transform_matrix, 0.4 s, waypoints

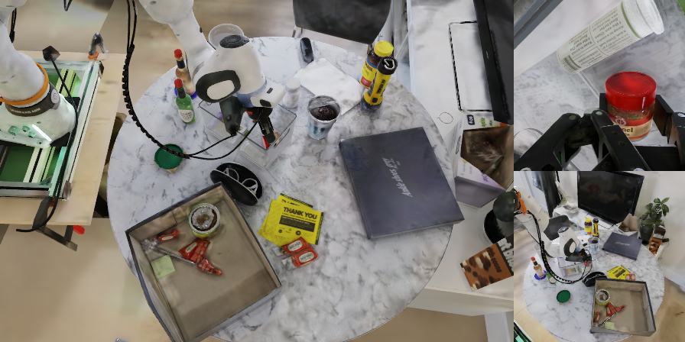R 633 -12 32, 28 -23 -93, -22 93 -29, 46. Camera 602 -595 974, -1 45 -89, 100 2 0
matrix: -0.933 -0.225 0.283 0.633 -0.293 0.929 -0.227 -0.012 -0.212 -0.294 -0.932 0.032; gripper: 0.046

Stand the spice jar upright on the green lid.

matrix: -0.933 -0.226 0.281 0.628 -0.295 0.927 -0.233 -0.011 -0.208 -0.300 -0.931 0.052; gripper: 0.006
